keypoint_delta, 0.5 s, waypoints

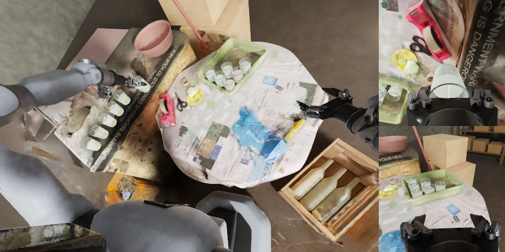R 212 597 340, -30 47 83, 94 0 35, 89. L -513 578 595, 17 87 45, -93 -1 37, 69. Camera 868, -33 84 42, 93 37 0

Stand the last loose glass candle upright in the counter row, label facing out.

R501499500495501498503501501 L492495498519501492478500509
